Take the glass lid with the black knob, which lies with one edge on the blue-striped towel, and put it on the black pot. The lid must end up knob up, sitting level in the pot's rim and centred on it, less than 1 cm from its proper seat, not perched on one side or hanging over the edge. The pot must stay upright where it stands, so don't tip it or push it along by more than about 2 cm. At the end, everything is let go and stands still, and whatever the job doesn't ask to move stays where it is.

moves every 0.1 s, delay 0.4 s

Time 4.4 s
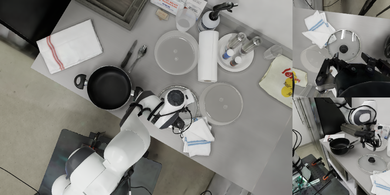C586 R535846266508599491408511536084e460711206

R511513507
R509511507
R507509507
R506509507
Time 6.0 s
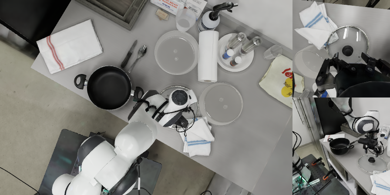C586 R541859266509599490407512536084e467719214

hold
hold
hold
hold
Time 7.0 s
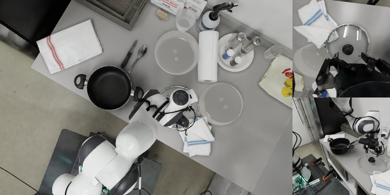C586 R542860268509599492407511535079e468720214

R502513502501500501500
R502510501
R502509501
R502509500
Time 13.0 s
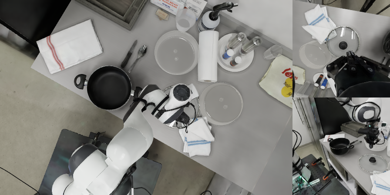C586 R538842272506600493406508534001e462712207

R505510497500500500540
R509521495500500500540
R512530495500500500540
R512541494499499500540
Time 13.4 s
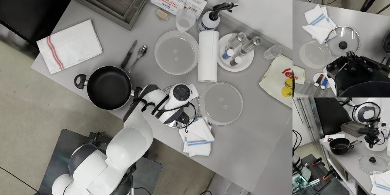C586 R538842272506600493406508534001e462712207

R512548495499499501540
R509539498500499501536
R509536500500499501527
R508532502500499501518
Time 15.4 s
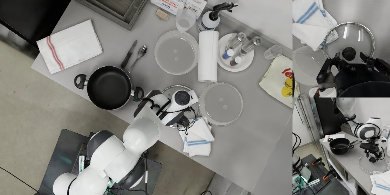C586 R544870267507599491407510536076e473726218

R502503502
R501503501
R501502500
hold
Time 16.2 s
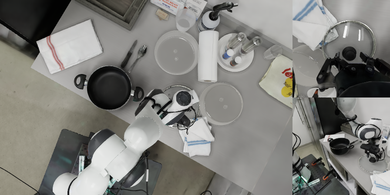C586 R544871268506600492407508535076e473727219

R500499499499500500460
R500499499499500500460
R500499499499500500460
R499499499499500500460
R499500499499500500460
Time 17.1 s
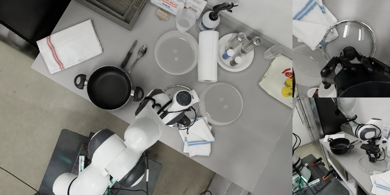C586 R544871268506600493407508535045e473727219

hold
hold
hold
hold
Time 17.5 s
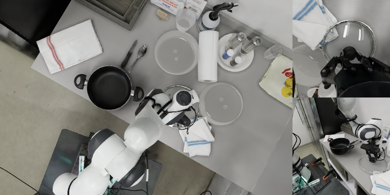C586 R544871268506600492407508535045e473727219

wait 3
R500491499
R500482499
R500466500
R501451500
R498431503502500499490
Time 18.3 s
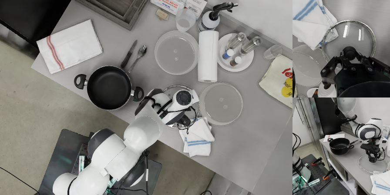C586 R544871268506599492407508535045e473727219

R493417505503499499490
R477413507504499500490
R476433504504499500490
R464438504504499500490
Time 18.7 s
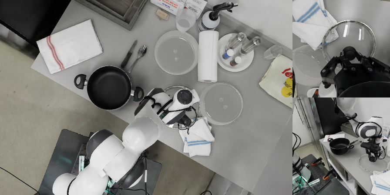C586 R544867268505599490406508534045e471725217

R458453503503500499490
R453461505503500499490
R450466506503499499490
R460472504503499499490
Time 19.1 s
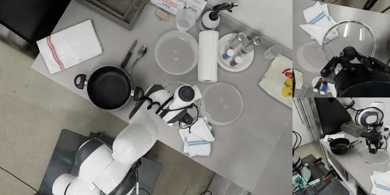C586 R541847271504600492406506533045e465715210

R460476505503500499490
R459479506504500499490
R454480507504500499490
R462482507504499499490
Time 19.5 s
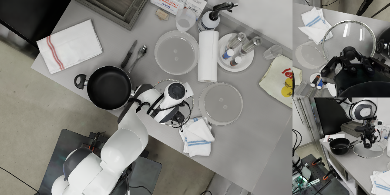C586 R529839273503600492405505532045e458709205

R460483508504499499490
R459484508504499499490
R455485509505500498490
R463485508505500498490
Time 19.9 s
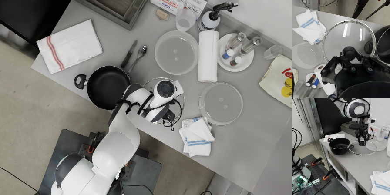C586 R517837275502600493405504532045e453706201

R462485510505500498490
R461485511506499498490
R458486512506499498490
R465487510506500498490
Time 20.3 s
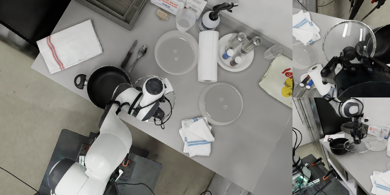C586 R504836277500600493405503531045e450704199

R463487511506500498490
R461487511506500498490
R456487513506500498490
R464486511506500498490
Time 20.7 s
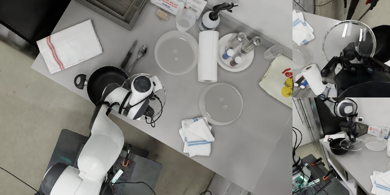C586 R493836280500600493405502530045e446703197

R462487512506500499490
R461488512506500499490
R457489513507500499490
R464489512506500499490
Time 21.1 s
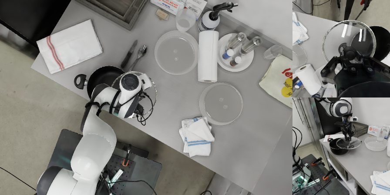C586 R481836283500600494404501529045e444702196

R462491512506500499490
R463493512506501499490
R464494512506501499490
R472493510506501499490
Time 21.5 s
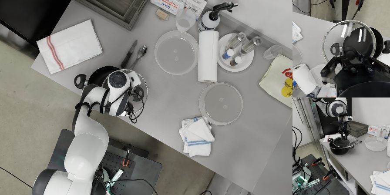C586 R469836285500600495404501528045e441702196

R478495509505501499490
R483497509505501499490
R485499510505501499490
R486500510505501499490
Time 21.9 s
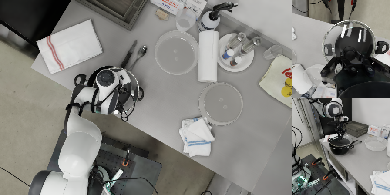C586 R458837287500600495404501527045e439701196

R487500510505501499490
R491498510505501499490
R493498509505501499490
R495499509505501499490
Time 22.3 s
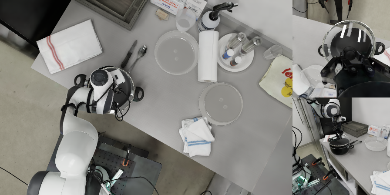C586 R453838288500600496404501528045e438702197

R495500509505500499490
R495501508505500499490
R496499508505500499490
R497497508505501499490
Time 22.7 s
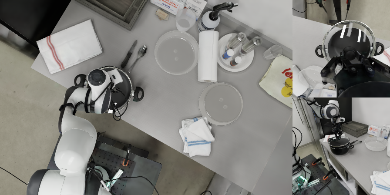C586 R450840289500600496404501528045e438702198

R497494508504501499490
R498493508505501499490
R498492508505500499490
R498492508505500499490
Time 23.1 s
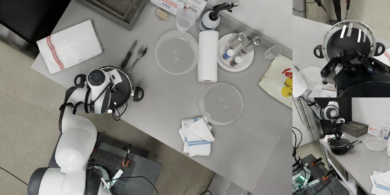C586 R449842289500600496404501528045e438703200

R498493506504500499490
R499494502
R501495499
R502495498
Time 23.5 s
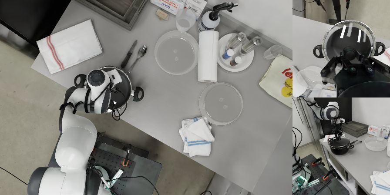C586 R449842290500600497404500528045e438703200

R502497497
R502498498
hold
hold
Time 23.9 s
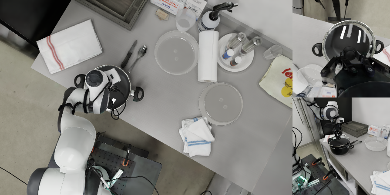C586 R448841291500600500404500528045e438702199

hold
hold
R500504502501500500490
R500507503502500500490
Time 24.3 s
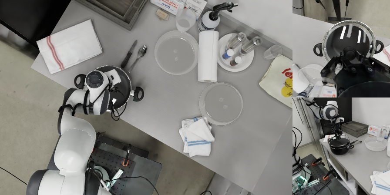C586 R449840291501600500404500529045e437702198

R500510504503500500490
R499512504504500500490
R499513504504500500490
R500512504503500500490
R500509503
R500507504
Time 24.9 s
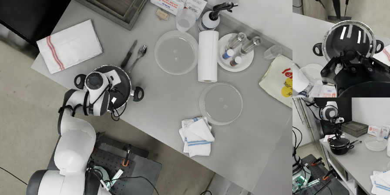C586 R449841291501600503404500528045e437702198

R501505504
R501505504
R501505503
R501504503
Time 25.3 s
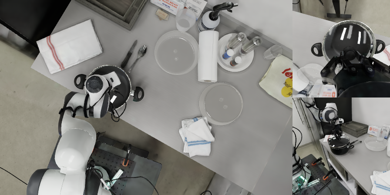C586 R448843291501600506404499528045e438702199

R501503503
R501502503
R501500503
R500499503
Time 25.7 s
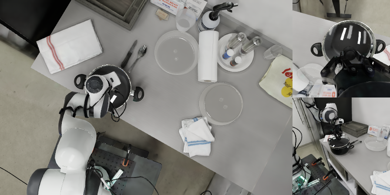C586 R448843291501600506404499528045e438702199

R500499502
hold
hold
hold
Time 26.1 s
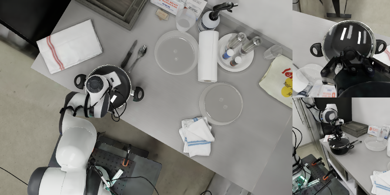C586 R449844292501600506404499528045e438703200

R500502499
R501504499
R500506498498500500490
R500507497
R500507497
R500507496
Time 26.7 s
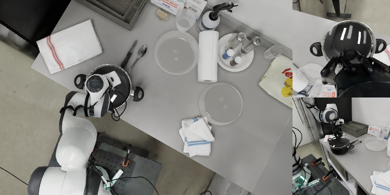C586 R449844292501600506404499528045e438703200

R501506496498500500490
R500507495
R500509494
R500510492497500500490
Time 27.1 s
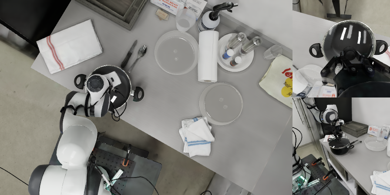C586 R448846291501600505404499528045e438703202

R500512491497500500490
R499512490496500500490
R499510491497501500490
R499509491497501500490
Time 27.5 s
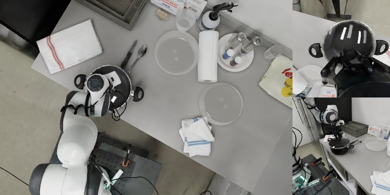C586 R449847292501600504404499528045e438704202

R499508491
R499508490
R499508490
R499508490
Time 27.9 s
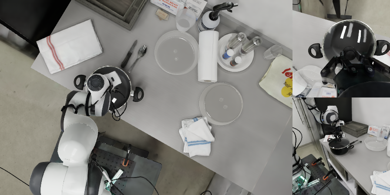C586 R449848291501600504404500528045e439704203

R499508491
R499507491
R499507491
R499506492
R499506492
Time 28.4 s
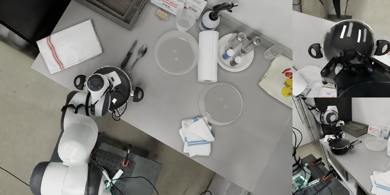C586 R449848291501600503404500528045e439704204

R499501495499500501539
R498496498500499501539
R498496498500499501539
R498494500501499501531
R499491501502499501522
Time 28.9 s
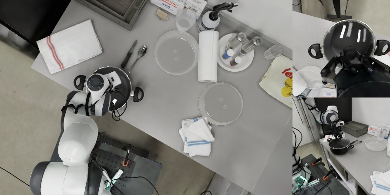C586 R449848291501600503404500528045e439704204

R499487501502499501513
R499476501
R499466501
R499450501
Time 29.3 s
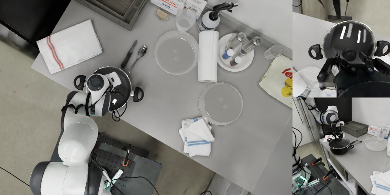C586 R449849290501600502404500528076e439704204

R498438501
R497431502
R496429501
R495447501502498502500
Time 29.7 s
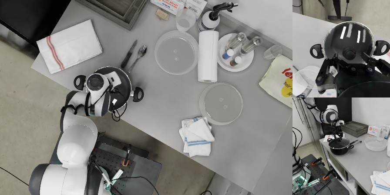C586 R449846290501600502404501528084e438703201

R494466501502498502500
R493483501502497502500
R492493502501497502500
R492496502501497502500
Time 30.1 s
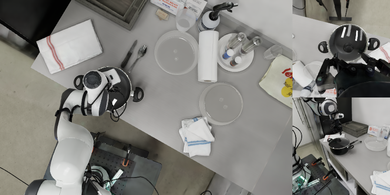C586 R450829290502600502404502529084e436700190

R492496503501497502500
R494496503501498502500
R496496502
R499496502
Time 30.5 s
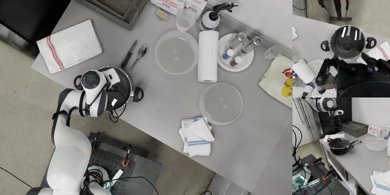C586 R450824290503600502404502530084e435699186

R500496501
R500497501
R501498500
hold
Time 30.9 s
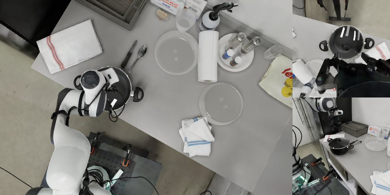C586 R448824290501600503404500528084e435698186

hold
hold
hold
hold
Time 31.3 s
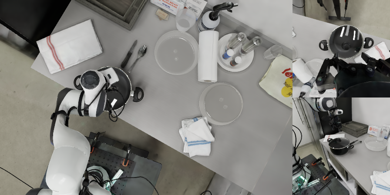C586 R448823291501600504404500528084e435698185

hold
hold
hold
hold
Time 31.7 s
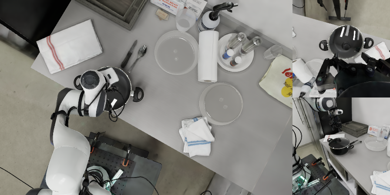C586 R448823290501600503404500528084e435698185

hold
hold
hold
hold
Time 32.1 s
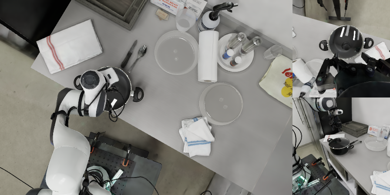C586 R448823290501600503404500528084e435698185

hold
hold
hold
hold
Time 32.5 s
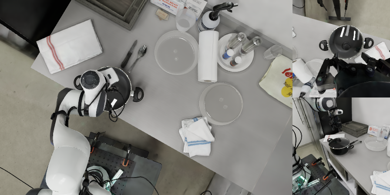C586 R448823290501600503404500528084e435698185

done
